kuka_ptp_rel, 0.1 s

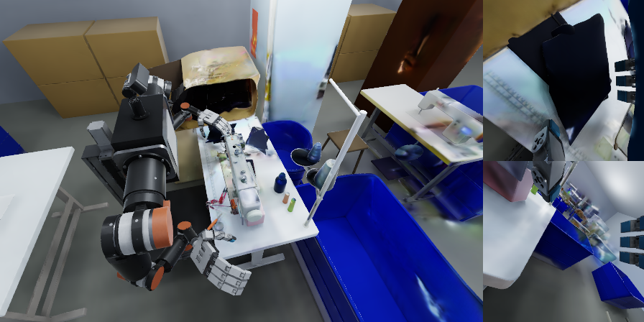R joints 85 -86 30 69 -98 -130 -31, 274 -481 109, 79 0 -62, 1 100 1, 142, tips -102 -34 150, -164 -201 127, -134 -219 125, -105 -237 123. L joints -64 -88 -143 112 -104 -90 -92, 303 410 32, 0 6 -100, 98 -20 -1, 140, tips -104 36 147, -154 201 129, -123 216 130, -92 230 129. Camera 230 -777 1038, 16 65 -74, 97 -24 0

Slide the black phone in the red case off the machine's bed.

R: GRIP(141.5)
L: PTP_REL {A1 0.06, A2 -0.01, A3 -0.04, A4 -0.04, A5 -0.17, A6 -0.01, A7 0.05}
L: GRIP(142.3)
